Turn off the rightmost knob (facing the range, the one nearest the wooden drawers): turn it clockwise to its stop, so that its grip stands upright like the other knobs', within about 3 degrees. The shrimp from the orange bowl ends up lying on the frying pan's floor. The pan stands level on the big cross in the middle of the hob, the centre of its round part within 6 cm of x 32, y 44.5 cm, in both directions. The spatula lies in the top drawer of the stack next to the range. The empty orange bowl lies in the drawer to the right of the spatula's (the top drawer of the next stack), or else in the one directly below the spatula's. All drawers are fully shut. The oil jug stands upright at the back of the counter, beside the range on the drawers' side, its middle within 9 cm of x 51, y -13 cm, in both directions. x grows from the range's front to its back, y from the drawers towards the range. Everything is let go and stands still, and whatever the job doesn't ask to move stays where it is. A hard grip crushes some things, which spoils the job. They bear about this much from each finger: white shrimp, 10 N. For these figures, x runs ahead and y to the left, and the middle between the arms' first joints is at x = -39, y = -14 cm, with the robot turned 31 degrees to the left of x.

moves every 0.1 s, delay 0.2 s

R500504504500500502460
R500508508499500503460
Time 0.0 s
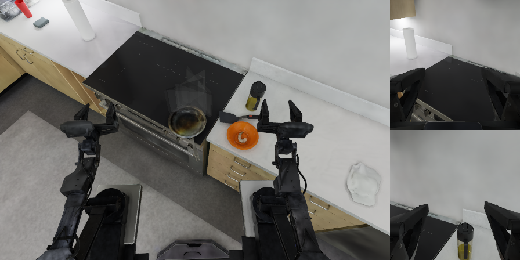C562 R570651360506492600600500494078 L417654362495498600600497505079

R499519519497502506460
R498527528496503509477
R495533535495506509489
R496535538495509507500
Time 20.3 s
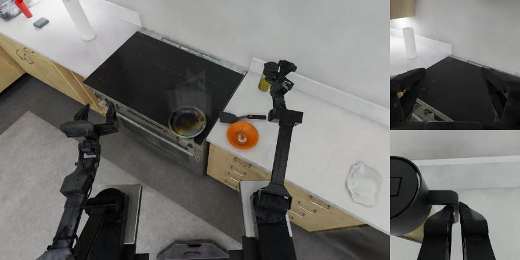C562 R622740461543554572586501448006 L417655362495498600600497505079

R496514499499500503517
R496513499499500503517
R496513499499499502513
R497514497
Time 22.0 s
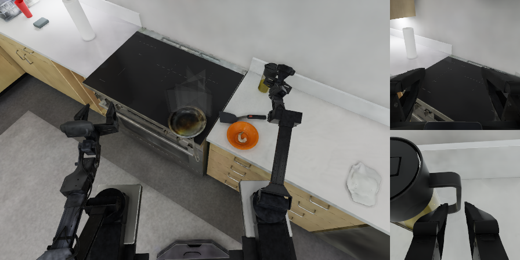C562 R620746457541558571585503448022 L417655362495498600600497505079

R483454471502499498500
R475460466500495500508
R470468461499491502508
R461484453493485510505
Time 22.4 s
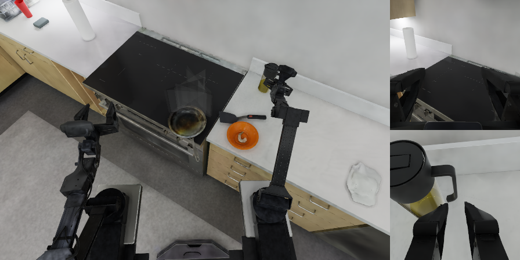C562 R615735447540557572585505448025 L417655362495498600600497505079

R454495447488479515500
R459500455488481515500
R473502460487488512500
R471506455482488513500
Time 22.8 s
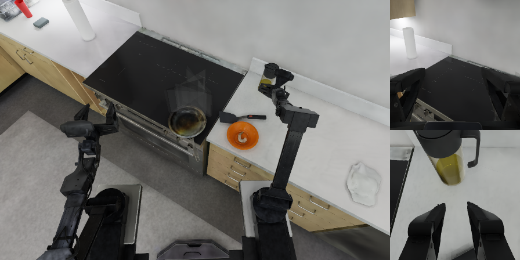C562 R597734432514569571594514468029 L417655362495498600600497505079

R460511444473484510500
R454512437468481507500
R457513440467482500500
R456513445467483496500
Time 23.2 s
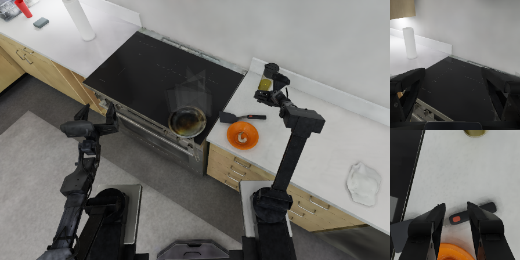C562 R584738415492586550595522477029 L417655362495498600600497505079

R462514452468485489500
R469512461470487483500
R471523462481491487500
R470533461491495493500
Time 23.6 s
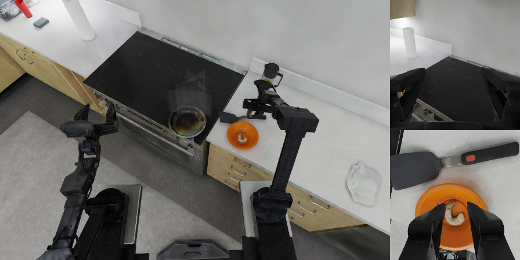C562 R569742397495599511599506489029 L417655362495498600600497505079

R480533468497499498500
R488528477
R496518487
R499512492
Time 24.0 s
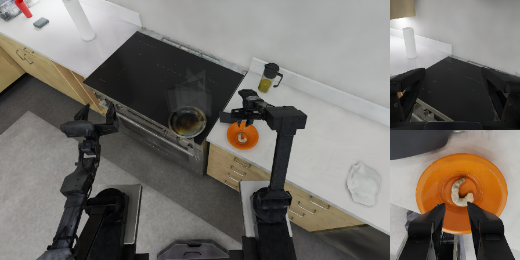C562 R560751387501600504600500494029 L417655362495498600600497505079

R500508495
R500506495
R500506495
R500506495
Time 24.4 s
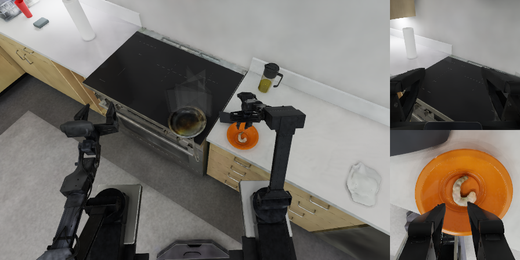C562 R560752386501600504600500494029 L417655362495498600600497505079

R500504497
R499503498
hold
hold
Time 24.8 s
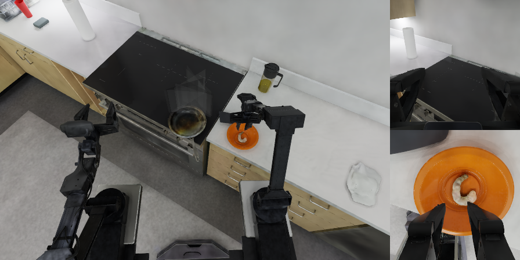C562 R560753385501600503600500493029 L417655362495498600600497505079

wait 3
R500506499
R500512496500499500500
R500523495500497500500
R500531494500496500500
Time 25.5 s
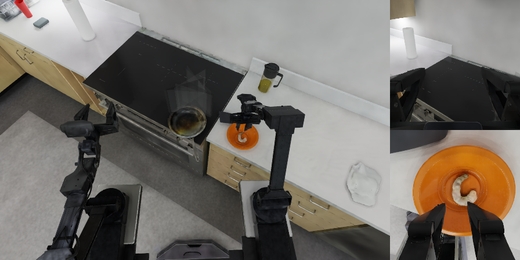C562 R560755385501600503600499493029 L417655362495498600600497505079

R500532496500496500500
R499531498
R499525500
R500519504
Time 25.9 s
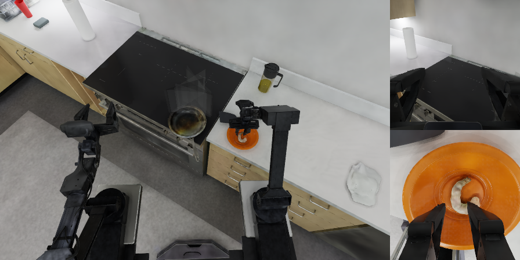C562 R560767382501600502600499496029 L417655362495498600600497505079

R500509505
R499502506
R499499506
R499499506
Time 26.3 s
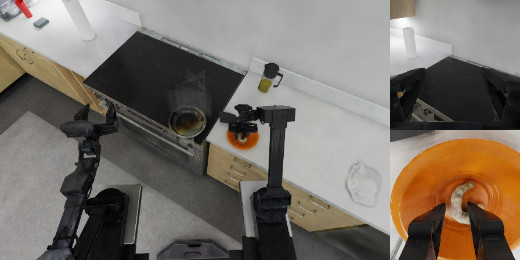C562 R560772382501600501600499496029 L417655362495498600600497505079

R500499505
R500499505
R500499504
R500499503
hold
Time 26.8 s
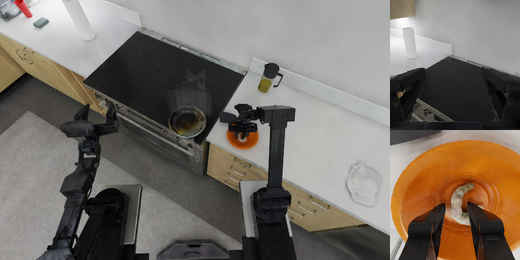C562 R560772383501600502600499497029 L417655362495498600600497505079

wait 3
R500500499500500500495
R500500500500500500495
R500499501501500500495
R500500500500500500495
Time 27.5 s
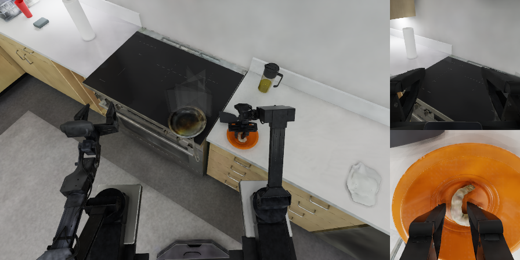C562 R560771383501600503600499497025 L417655362495498600600497505079

R500499500500500500495
R500500499500500500495
R500500500500500500495
R500500499500500500495
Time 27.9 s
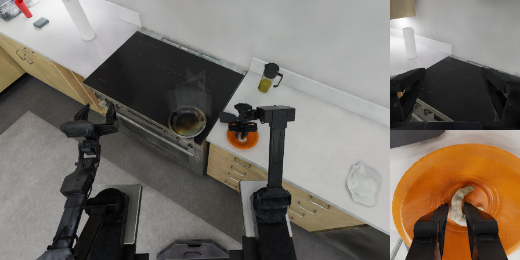C562 R560771383501600503600499497019 L417655362495498600600497505079

R500500499500500500495
R500500499500500500495
hold
hold
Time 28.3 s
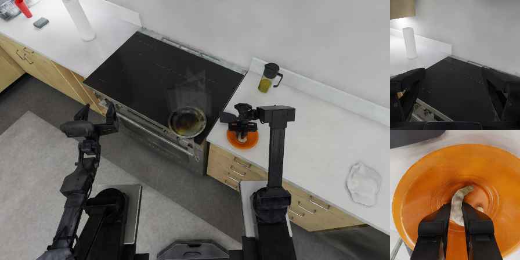C562 R560771383501600503600499497013 L417655362495498600600497505079

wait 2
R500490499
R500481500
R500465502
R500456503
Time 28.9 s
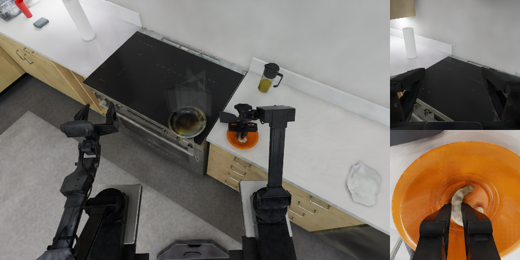C562 R560770382501600502600499497012 L417655362495498600600497505079

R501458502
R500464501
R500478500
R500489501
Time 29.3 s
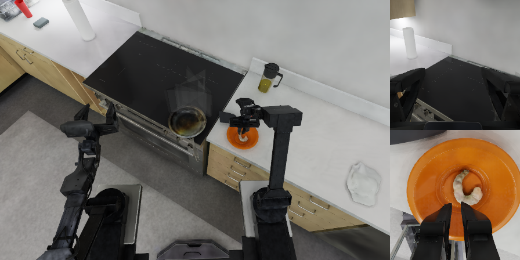C562 R560757383501600502600499497011 L417655362495498600600497505079

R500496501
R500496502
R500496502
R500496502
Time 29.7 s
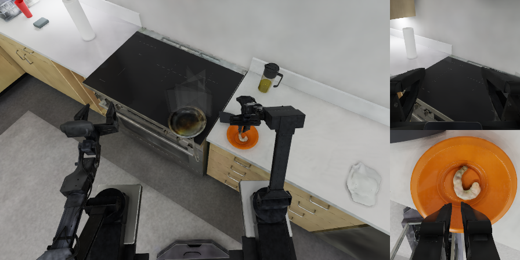C562 R560755383501600502600499497011 L417655362495498600600497505079

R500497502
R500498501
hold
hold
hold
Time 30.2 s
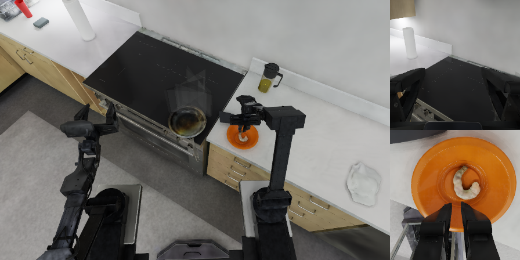C562 R560754383501600503600500497011 L417655362495498600600497505079

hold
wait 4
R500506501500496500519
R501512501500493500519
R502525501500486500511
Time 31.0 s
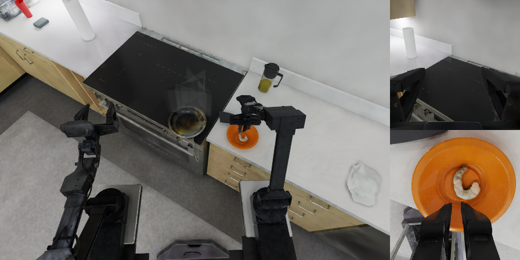C562 R560754383501600503600500498018 L417655362495498600600497505079

R503537500499482500500
R503538501499488500500
R503536502499496500500
R502530502
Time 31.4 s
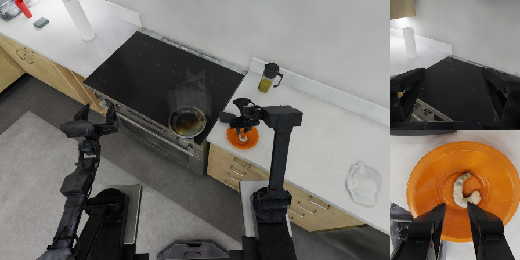C562 R560762383500600504599499516029 L417655362495498600600497505079

R502526501
R502517500
R503510501
R503507500
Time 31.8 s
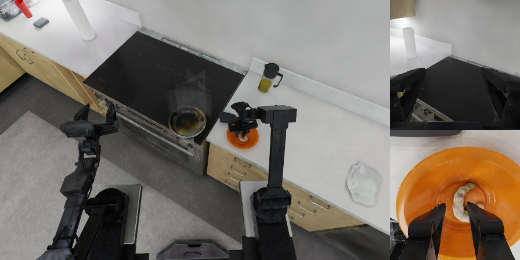C562 R560770384500600503599499517029 L417655362495498600600497505079

R502506501
R502506499
R502506499
R501504500
R502503500
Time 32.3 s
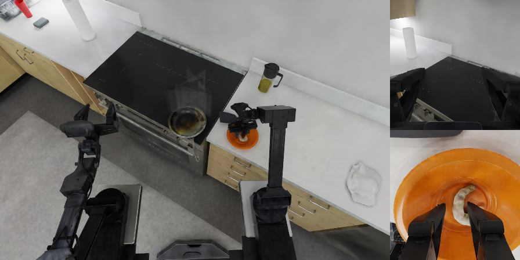C562 R560771384500600503599499517029 L417655362495498600600497505079

R502501500
hold
hold
hold
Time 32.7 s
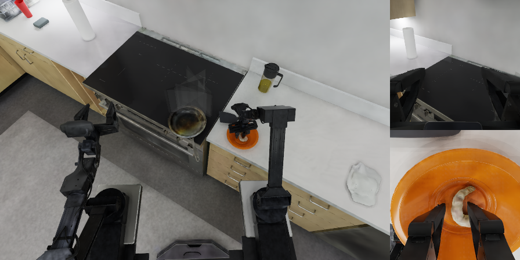C562 R561771384500600503599499517029 L417655362495498600600497505079

hold
R500500500500500500495
R500501499500500500495
R500500500500500500495
R500500500500500500495
R500500500500500500495
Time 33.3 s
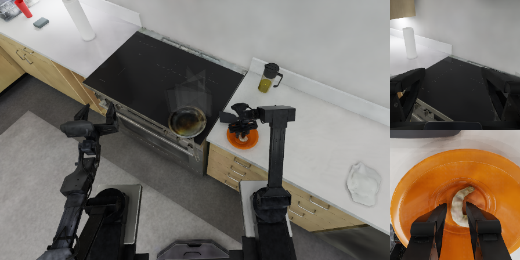C562 R561771384500600503599499517024 L417655362495498600600497505079

R500501499500500500495
R500501499500500500495
R500500499500500500495
R500500500500500500495
